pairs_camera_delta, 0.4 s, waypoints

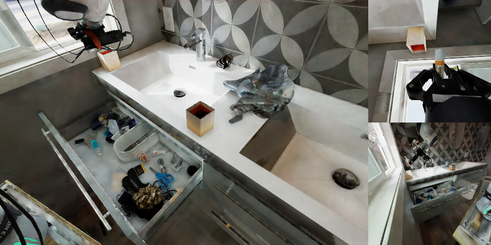R -417 -358 763, -53 4 84, -73 48 -49, 32. Camera 448, -6 -70 -71

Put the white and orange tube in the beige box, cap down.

position x=+23 y=-59 z=+69 rotation rx=+10.7 ry=-7.2 rz=+3.1 grip=-32
